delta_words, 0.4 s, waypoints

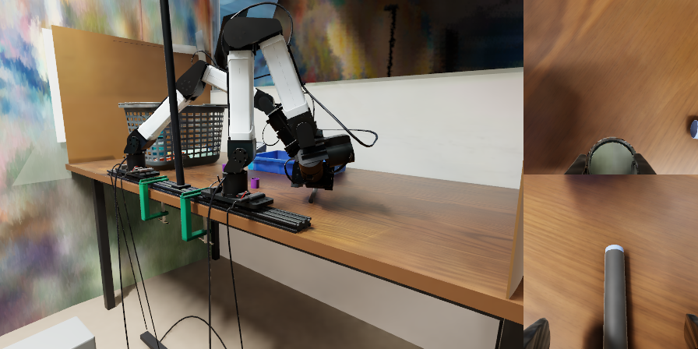R 151 202 867, 21 54 82, 96 2 -26, 63. L 151 164 1004, 58 81 -7, -12 0 -99, 20. Camera 242, 0 20 98, 100 0 0

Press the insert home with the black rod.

R right 0 tipaway 0 open 1 L left 167 up 15 away 3 tipaway 2 cw 2 tipleft 14 close 6
